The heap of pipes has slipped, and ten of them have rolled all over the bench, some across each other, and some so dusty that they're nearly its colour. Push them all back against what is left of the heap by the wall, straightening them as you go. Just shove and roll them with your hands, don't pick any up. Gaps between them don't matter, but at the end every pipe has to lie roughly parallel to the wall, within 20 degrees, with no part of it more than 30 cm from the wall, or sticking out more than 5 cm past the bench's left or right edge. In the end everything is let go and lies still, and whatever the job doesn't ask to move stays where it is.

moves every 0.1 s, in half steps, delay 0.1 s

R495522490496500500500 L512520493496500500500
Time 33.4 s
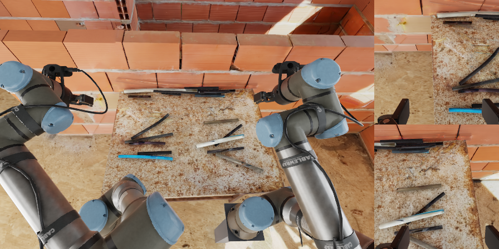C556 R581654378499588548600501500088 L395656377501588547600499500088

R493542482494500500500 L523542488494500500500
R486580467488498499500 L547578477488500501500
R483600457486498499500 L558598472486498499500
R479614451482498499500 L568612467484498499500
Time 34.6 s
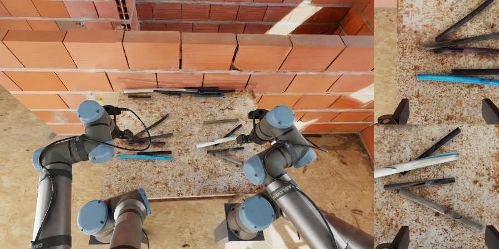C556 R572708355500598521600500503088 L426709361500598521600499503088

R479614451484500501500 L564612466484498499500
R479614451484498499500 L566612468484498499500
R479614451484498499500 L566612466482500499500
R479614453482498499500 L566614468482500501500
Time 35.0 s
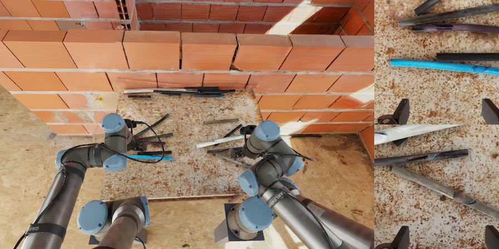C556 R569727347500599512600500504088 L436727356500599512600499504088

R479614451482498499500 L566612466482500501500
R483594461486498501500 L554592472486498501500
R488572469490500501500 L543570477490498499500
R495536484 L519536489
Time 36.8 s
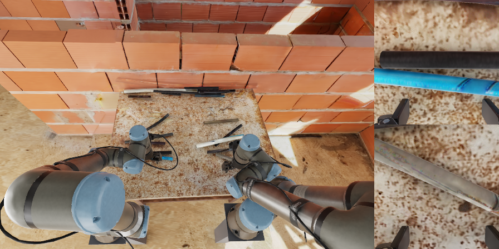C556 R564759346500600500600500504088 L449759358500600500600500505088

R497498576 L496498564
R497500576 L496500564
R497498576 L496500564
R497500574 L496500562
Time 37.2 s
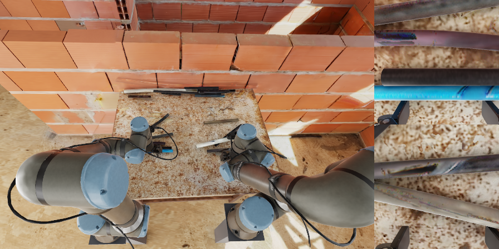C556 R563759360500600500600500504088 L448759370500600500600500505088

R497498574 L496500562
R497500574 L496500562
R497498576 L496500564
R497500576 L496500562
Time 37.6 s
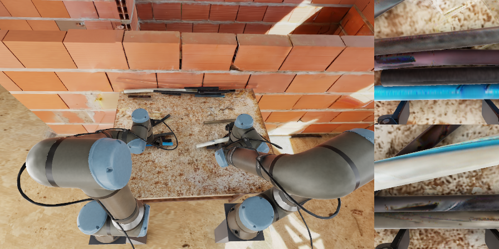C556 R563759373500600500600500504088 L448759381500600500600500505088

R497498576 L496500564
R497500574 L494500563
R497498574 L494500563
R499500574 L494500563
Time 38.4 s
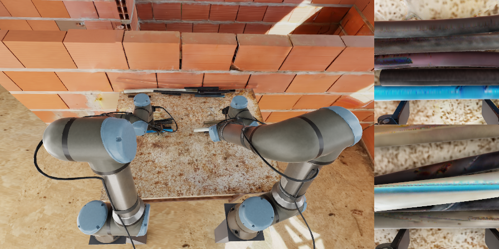C556 R561759402500600500600500504088 L447759405500600500600500505088

R499500574 L494502563
R499500574 L494500563
R497500574 L496500564
R497500574 L496500562
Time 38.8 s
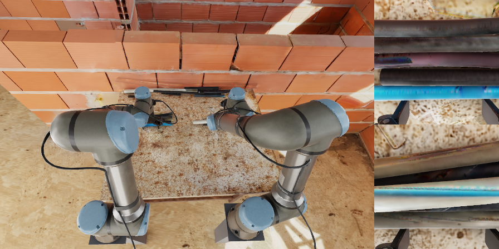C556 R561759415500600500600500504088 L446759416500600500600500505088

R499498574 L496502564
R499500574 L494500563
R499500574 L494500563
R497500574 L494500563
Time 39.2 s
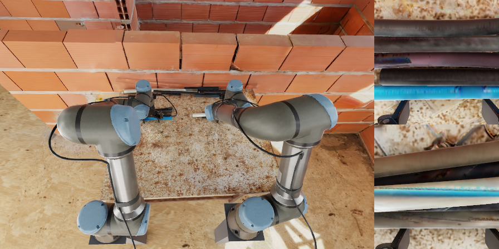C556 R560759427500600500600500504088 L446759427500600500600500505088

R499500568 L496502556
R500500562 L495502552
R501500548 L495502540
R501500540 L496500534
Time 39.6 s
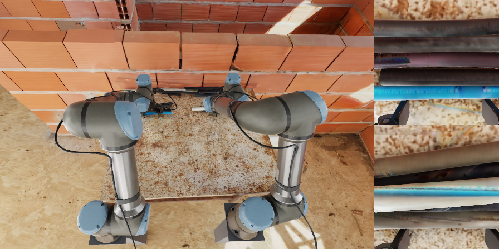C556 R560759439500600500600500504088 L445759436500600500600500505088

R500500526 L497500522
R501500520 L497502516
R501500510 L497502508
R502500506 L496502504
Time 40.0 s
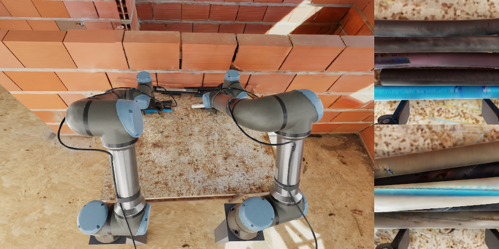C556 R559759444500600500600500504088 L445759440500600500600500505088

hold
hold
hold
R501498486 L499498488
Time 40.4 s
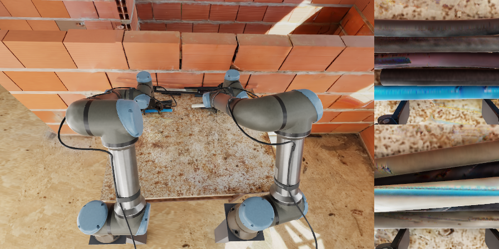C556 R559759444500600500600500504088 L445759441500600500600500505088

R500496474 L500494474
R501472452508500499500 L503472452508500501500
R500450444516500501500 L504450442516500501500
R502418434524500500500 L505420431524500502500
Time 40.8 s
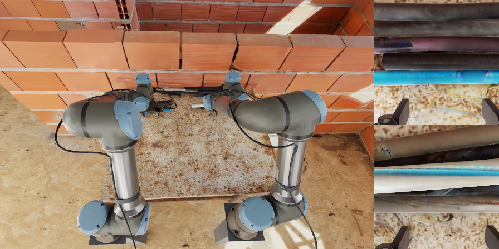C556 R560755437500600504600500504088 L445755434500600504600500505088

R502404436526500502500 L505404431526500502500
R502392436528500502500 L505392429528500502500
R502394436528500502500 L505394429528502500500
R502394434528500500500 L505394429528502500500
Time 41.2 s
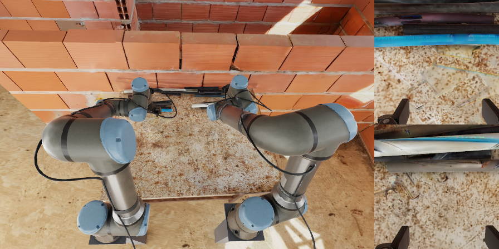C556 R560740427499598518600500504088 L445740423499598519600500505088

R502394434528500500500 L505394431528500502500
R502394434530500502500 L505394431528500502500
R502394436530500502500 L505394429530500502500
R502414446524500502500 L504414442524500500500
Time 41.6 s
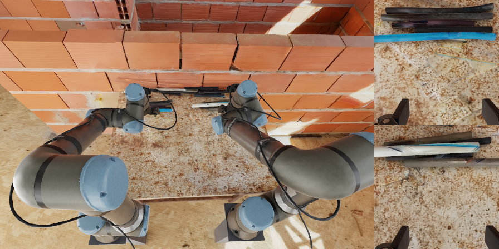C556 R561721415499593536600500505088 L446721410498593536600500505088

R501432458518500501500 L505432454518500501500
R501468478508500501500 L503468478508500499500
R499486490 L503486490
hold
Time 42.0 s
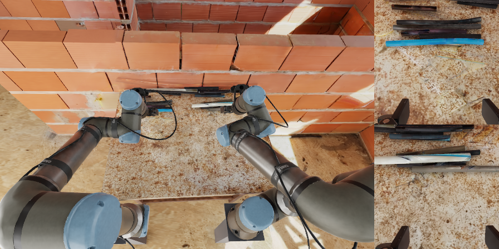C556 R561710408498589545600500505088 L447710403498589545600500505088

hold
hold
hold
hold
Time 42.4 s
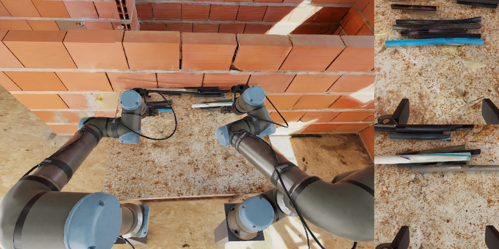C556 R561710408498589545600500505088 L447710403498589545600500505088

hold
hold
hold
hold
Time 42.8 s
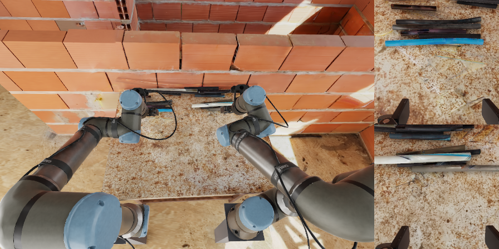C556 R561710408498589545600500505088 L447710403498589545600500505088

hold
hold
hold
hold
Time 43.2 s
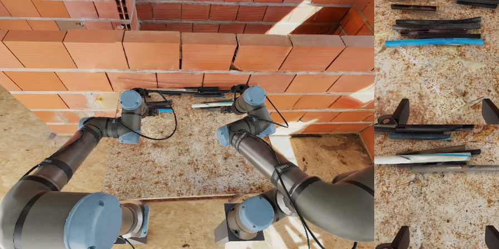C556 R561710408498589545600500505088 L447710403498589545600500505088

done
